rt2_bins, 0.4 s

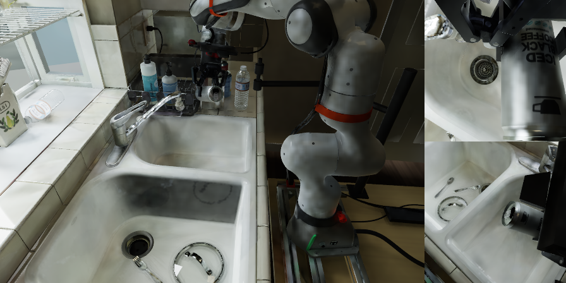R 369 -333 171, 6 42 -91, -90 -38 -24, 57. Camera 247 604 657, 9 -80 -60, -99 -11 0

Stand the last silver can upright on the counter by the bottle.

0 130 98 165 143 108 77 93
